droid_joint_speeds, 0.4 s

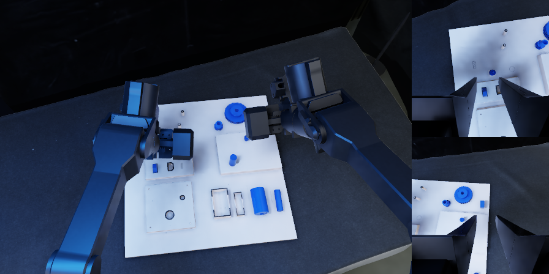R joints 1 100 78 -34 4 8, 450 -253 134, 56 -6 -83, -13 -99 -2, 28. L joints -26 128 113 -49 -3 -5, 489 25 97, 41 -14 -90, -34 -94 0, 32. Camera 150 11 771, 42 -14 -90, -30 -95 0

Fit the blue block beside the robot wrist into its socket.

[0.01, 0.64, 0.56, -0.18, 0.06, 0.11, 0.67, 0.33, -0.90, -0.83, 0.05, -0.01, 0.03, 0.63]
